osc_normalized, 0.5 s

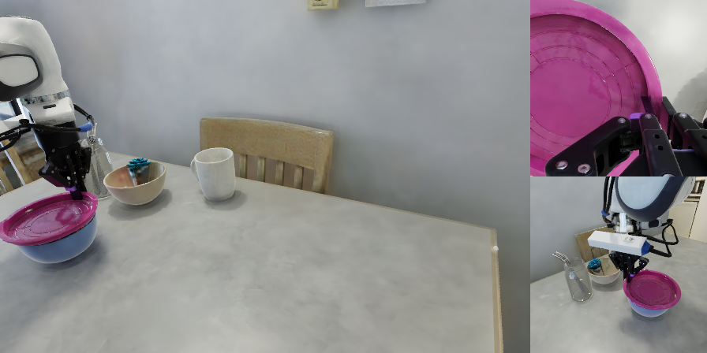R 633 228 98, -1 -1 -100, 95 33 -1, 11. Camera 283 -465 431, 76 46 -45, 49 -87 -8

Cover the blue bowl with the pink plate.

[0.001, 0.003, 0.002, 0.006, 0.002, -0.007, 0.26]
